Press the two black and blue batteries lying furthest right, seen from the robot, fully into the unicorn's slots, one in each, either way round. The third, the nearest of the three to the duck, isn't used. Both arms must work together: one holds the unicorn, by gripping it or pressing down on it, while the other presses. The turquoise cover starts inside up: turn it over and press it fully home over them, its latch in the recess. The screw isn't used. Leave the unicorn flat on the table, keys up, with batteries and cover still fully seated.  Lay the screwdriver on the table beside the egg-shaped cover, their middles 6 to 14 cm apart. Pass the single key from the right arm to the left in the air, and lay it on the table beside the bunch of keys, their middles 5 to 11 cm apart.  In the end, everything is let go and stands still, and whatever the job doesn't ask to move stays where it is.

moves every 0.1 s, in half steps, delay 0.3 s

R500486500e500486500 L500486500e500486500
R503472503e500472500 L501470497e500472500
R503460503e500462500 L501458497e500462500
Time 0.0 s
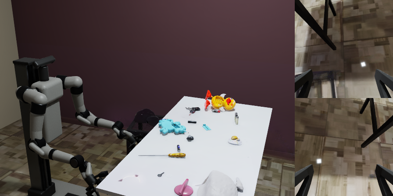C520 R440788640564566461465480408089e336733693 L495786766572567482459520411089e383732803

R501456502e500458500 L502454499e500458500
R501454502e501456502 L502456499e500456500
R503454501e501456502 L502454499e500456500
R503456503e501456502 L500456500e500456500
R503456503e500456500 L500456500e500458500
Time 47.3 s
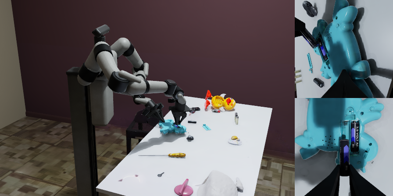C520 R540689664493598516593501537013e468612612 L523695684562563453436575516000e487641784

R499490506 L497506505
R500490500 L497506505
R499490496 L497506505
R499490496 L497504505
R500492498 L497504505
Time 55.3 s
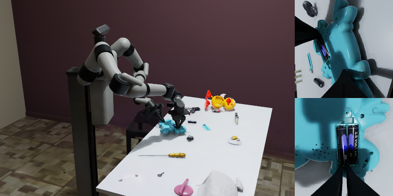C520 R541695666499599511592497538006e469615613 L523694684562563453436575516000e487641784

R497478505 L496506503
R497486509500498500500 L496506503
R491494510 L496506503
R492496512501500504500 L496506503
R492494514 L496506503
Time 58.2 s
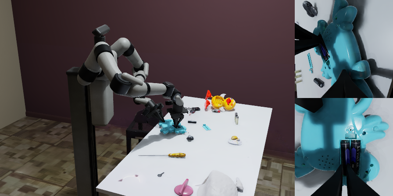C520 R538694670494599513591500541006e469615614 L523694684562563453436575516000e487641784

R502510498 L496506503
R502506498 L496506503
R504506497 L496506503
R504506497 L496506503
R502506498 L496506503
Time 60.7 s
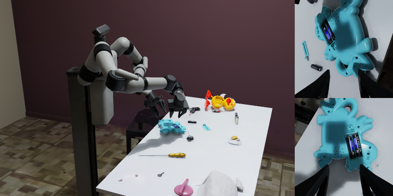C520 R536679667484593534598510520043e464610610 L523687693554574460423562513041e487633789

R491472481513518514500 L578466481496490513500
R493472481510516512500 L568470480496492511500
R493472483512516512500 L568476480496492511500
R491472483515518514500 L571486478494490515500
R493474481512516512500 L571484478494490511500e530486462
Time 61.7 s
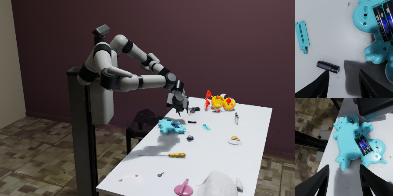C520 R532666661479576561595531494043e458606606 L556689693525592470403524491042e500629776

R497470484510516509500 L569486474496492511500
R500476490507510505500 L548476473
R502480487505508503500 L542474473498500498500
R501480492507508503500 L540480475498498500500
R500480490505508503500 L545478480498496498500
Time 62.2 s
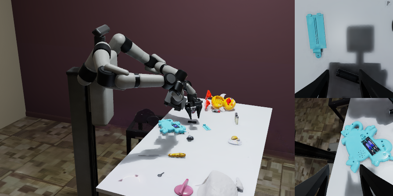C520 R530662659480568570590541487043e455603605 L568693693513595471402508482042e505628766

R500484490505508503500 L539476477498500498500
R501486492505506503500 L534474476497500496500
R503486491 L530472477497500494500
R501488494502504502500 L529474477497502494500
R501486496504504501500 L529476481499500496500
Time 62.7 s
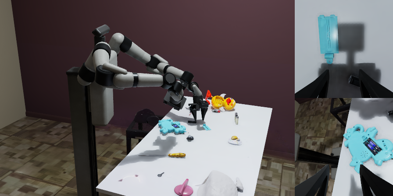C520 R529659658481564574588545484043e453602604 L574696692507595471402500478042e507627758

R501486494502504502500 L529474481
R501488494502504502500 L527470477497502494500
R501490494 L523470478497502492500
R503492493 L519470482498502490500
R503492495 L517470483498502490500
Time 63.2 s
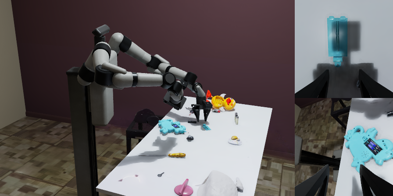C520 R529657657482562576586547482043e453602604 L578697692504596471403496476042e508626753

R502492498 L515470483498502490500
R502492498 L515470483498502490500
R500494498 L515472483499502492500
R500496500 L514478489501502492500
R500496500 L507486491
L504496497
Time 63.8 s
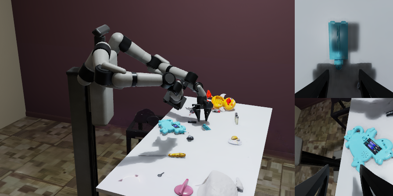C520 R529657656483562577586547481043e452601604 L579696691504595470403497476042e509626752

hold
hold
L501510496500500500488
L505520495500498500488
L505524493498498500494
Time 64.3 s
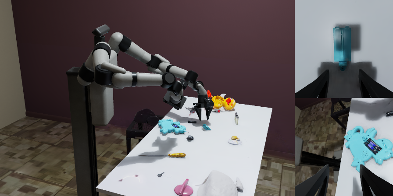C520 R529657656483562577586547481043e452601604 L580694689506595470403499477042e509625752

L501522496
L498522498
L498520500
L498518500
L498520502
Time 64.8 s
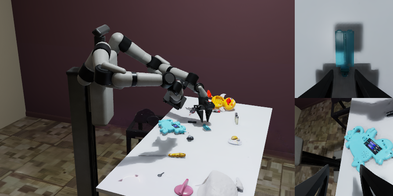C520 R529657656483562577586547481043e452601604 L581697688507595470403500476030e509627749

L498518502
L498512500
L498508500
L500504500
L500504500
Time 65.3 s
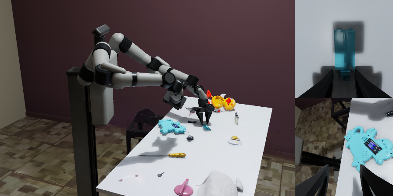C520 R529657656483562577586547481043e452601604 L581700688507595470403500476030e509628749

L500504500
L498504500
L498504502
L498504502
hold
hold
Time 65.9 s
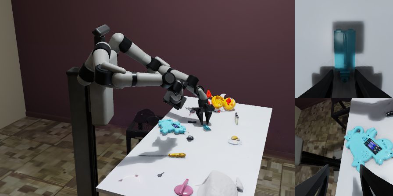C520 R529657656483562577586547481043e452601604 L581700688507595470403500476030e509628749

hold
L500500502500500500478
L500500500500500500478
L500498500500500500490
hold
hold
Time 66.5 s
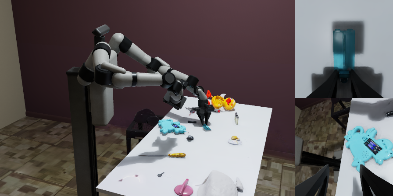C520 R529657656483562577586547481043e452601604 L581700688507595469403499476015e509628749

hold
L500480500500500500505
L500462500
L494444501499506494500
L488432502496514489500
L479454506493520485500
L476476512492524479500
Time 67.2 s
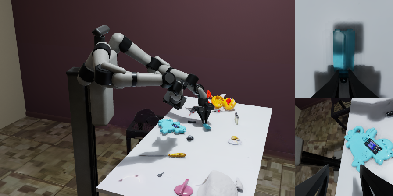C520 R529657656483562577586547481043e452601604 L581694687508594468402501478012e508627752

L470488513492526477500
L464496512492526479500
L465494510490526479500
L467490508490528479500
L467492508490528479500
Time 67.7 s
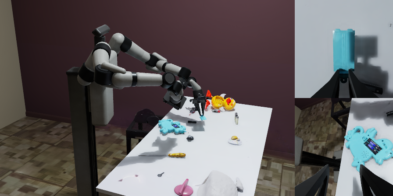C520 R529657656483562577586547481043e452601604 L575685686517589458402518498012e505626766

L467490510492526477500
R497502509510504509500 L467490510492526477500
R496506515517508517500 L465490506490528479500
R496512515520510523500 L466490506490526479500
R495512521522508523500 L466492506492526477500
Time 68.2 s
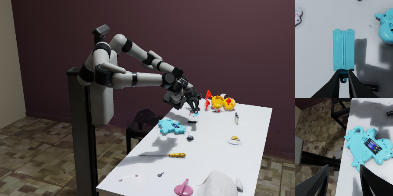C520 R529656656483561578586548481043e453602604 L567681685522580444410538519012e499625779

R495510521522508521500 L464490504492528477500
R495510519522508521500 L464490504490528479500
R495510519522508523500 L464488504490528477500
R497510519522508523500 L466488504490526477500
R497510521522508521500 L466488504490526477500
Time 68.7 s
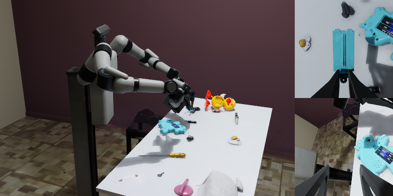C520 R528658660480542589575565485043e455607604 L559676685522569431428559536012e494624787

R497510521522508521500 L466488502490528479500
R495510519522508523500 L468486501490528479500
R495510519522508523500 L472482503490526477500
R495512519522508521500 L473486507490526477500
R495512519522508521500 L470488505490526477500
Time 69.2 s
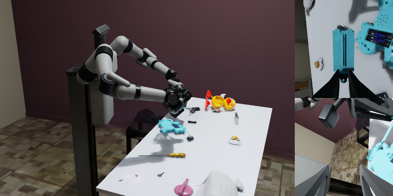C520 R527659665482520596560580495043e457613605 L549672684515557419452576545012e490624791

R495512519522508523500 L470488503490526477500
R497514519522508523500 L470486503490526477500
R497514519520508523500 L472486503490526477500
R495514519520508523500 L470486501490526477500
R495514519518508519500 L472488501490524479500
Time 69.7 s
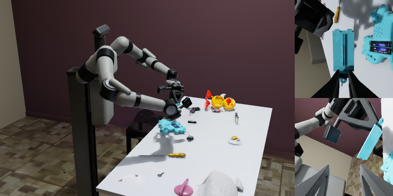C520 R527660669489495599544589510043e458620606 L540666683503545411485588544012e489625792

R497516517515508518500 L475488498491522483500
R496516513511506514500 L479488494492518487500e501520496
R497514509504502510500 L489494496497510492500e499516496
R497510507503502508500 L487496496497508494500
R499508508506504509500 L481492495495512493500
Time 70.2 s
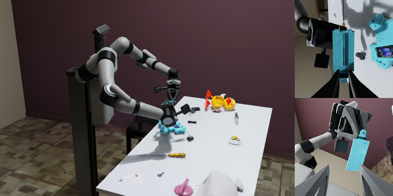C520 R526662673497478597532592522043e458625607 L535663684493539408508592539012e489627792

R496512511508504511500 L483488495494512491500
R494514511508502511500e494526503 L485490494494512491500
R496512511506502511500e494526503 L483490493494512491500
R497508509503500506500 L489494494497508494500
R497504509 L493496497
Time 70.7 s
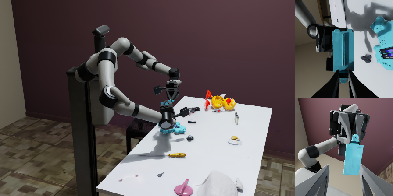C520 R526663674501471596526592528043e457628607 L532662684487537408518592535012e489629792

R501502504 L497496496
R498502502
R499502504
hold
hold
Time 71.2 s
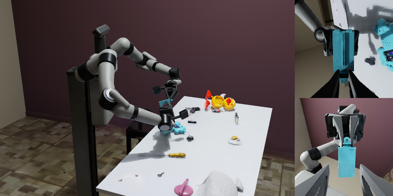C520 R526664675503469595523593530043e457631607 L530661683484536408522592532012e490630791

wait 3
R504496511
R508494523
R509490527
R506490521
R503490516
R503492516
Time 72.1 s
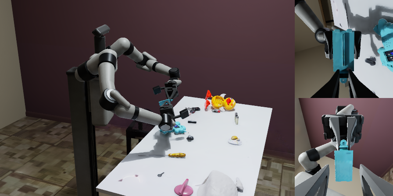C520 R527664678503469595523593529043e457632608 L530661683484536408522592532012e490630791

R501492516
R501492516
R500492514
R502494510
R503494504
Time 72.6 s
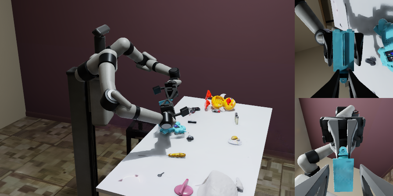C520 R527663681503469595523593529043e458632609 L530661683484536408522592532012e490630791

R502496502
R502496502
R502496502
R502496502
hold
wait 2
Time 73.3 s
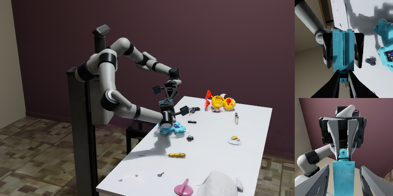C520 R527662683503469595523593530043e458632609 L530661683484536408522592532012e490630791

hold
R500500500500500500479
R500500500500500500479
R500500500500500500490
R500500500500500500495
R500500500500500500495
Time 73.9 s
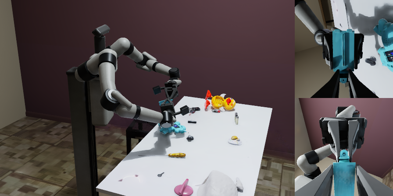C520 R528662683503469595523593529028e459632609 L530661683484536408522592532012e490630791

R500500500500500500495
R500500500500500500505
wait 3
L500500502500500500514
L500500502500500500511
L500500500500500500507
hold
hold
